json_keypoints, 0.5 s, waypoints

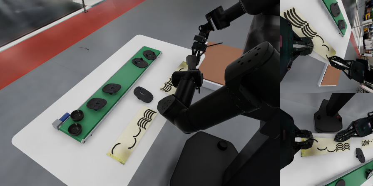R 276 -398 24, 4 46 -89, 100 -9 0, 4. L 290 -256 14, 36 -64 -68, -87 -50 0, 0. Camera 113 645 799, 33 -62 -72, -88 -47 0
{"right": {"points": [271.2, -453.7, 130.8, 264.4, -397.3, 24.4, 288.1, -399.6, 24.4]}, "left": {"points": [246.6, -179.5, 96.2, 281.3, -260.7, 14.3, 298.6, -250.8, 14.3]}}

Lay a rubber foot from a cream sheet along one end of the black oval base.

{"right": {"points": [273.1, -454.0, 163.6, 269.2, -397.7, 57.3, 289.1, -399.7, 57.3]}, "left": {"points": [246.7, -179.1, 95.7, 280.9, -259.6, 12.9, 298.3, -249.7, 13.0]}}
